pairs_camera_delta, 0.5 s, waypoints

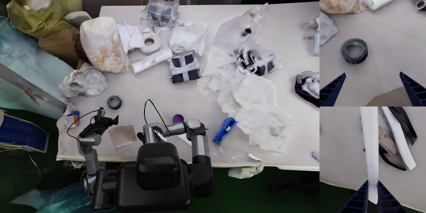R -47 282 1146, 1 35 94, 94 -32 11, 18. L -357 59 1109, 20 -51 84, 98 18 -12, 103. Camera 1256, -1 -35 -94

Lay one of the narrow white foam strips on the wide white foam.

R: position x=+34 y=-5 z=+2 rotation rx=-0.3 ry=-0.1 rz=-2.7 grip=-18 | L: position x=+22 y=+6 z=+7 rotation rx=-6.0 ry=+2.4 rz=-5.2 grip=-56
